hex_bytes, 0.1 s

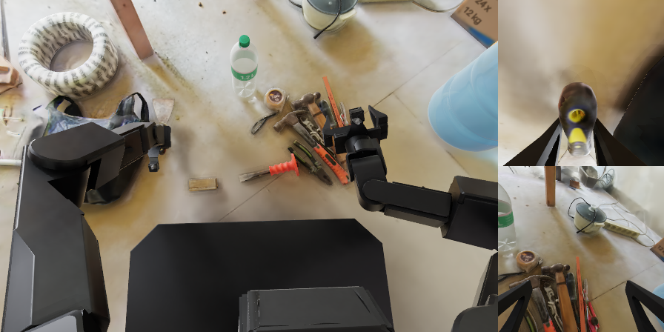R 272 658 296, -1 37 93, 94 -31 13, 99. L -265 907 309, 0 98 21, -100 0 -3, 31. Camera 951, 3 97 24, 100 -3 0

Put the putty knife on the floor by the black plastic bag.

8008008008008008000208057FD819800800800FFF
